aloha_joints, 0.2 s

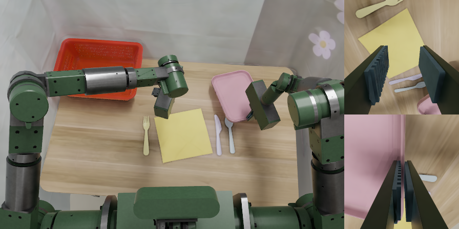R joints 49 105 -91 -110 -147 33 56, 380 -293 117, -3 9 -100, -97 -26 0, 4. L joints 138 -104 26 81 40 69 -146, 391 12 224, 0 0 -100, 95 -32 0, 33. Camera 1 14 1176, 35 -1 -94, -2 -100 0
[2.410, -1.807, 0.450, 1.405, 0.699, 1.211, -2.548, 0.39, 0.848, 1.836, -1.592, -1.918, -2.573, 0.574, 0.976, 0.04]

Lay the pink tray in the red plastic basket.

[2.410, -1.807, 0.450, 1.405, 0.699, 1.211, -2.548, 0.38, 0.823, 1.819, -1.493, -1.776, -2.638, 0.677, 0.778, 0.00]
